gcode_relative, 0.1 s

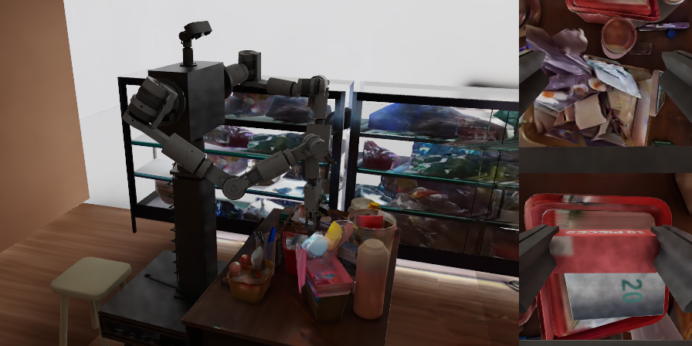R 514 -178 151, 7 0 -100, -2 -100 0, 60. L 467 -4 305, 3 -31 -95, -100 -8 -1, 73. Camera 849 -1678 947, -32 88 -34, 94 34 0

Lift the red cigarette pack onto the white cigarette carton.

T1 G91 G1 X-0.6 Y0.0 Z-0.3 A0.0 B0.0 C0.0 S58.1
T2 G91 G1 X0.0 Y0.0 Z0.0 A0.0 B0.0 C0.0 S74.1
